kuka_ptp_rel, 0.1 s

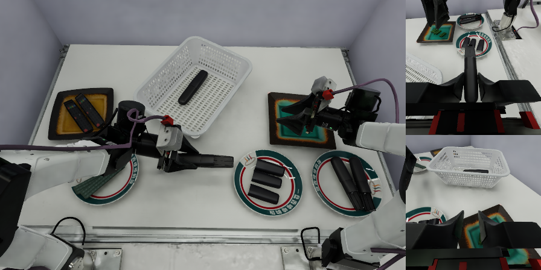R joints -14 102 46 19 -72 -37, 386 -243 108, 46 86 -20, 88 -47 1, 36. L joints -26 95 40 19 65 35, 247 20 114, -10 -96 -25, -99 11 -3, 35. Camera 1 5 707, 47 -1 -88, -2 -100 1

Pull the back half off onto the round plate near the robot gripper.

R: PTP_REL {A1 1.60, A2 -1.61, A3 -1.89, A4 1.85, A5 0.20, A6 1.52}
R: GRIP(36.2)
L: PTP_REL {A1 -0.03, A2 0.01, A3 0.01, A4 0.14, A5 -0.03, A6 0.05}
L: GRIP(0.0)
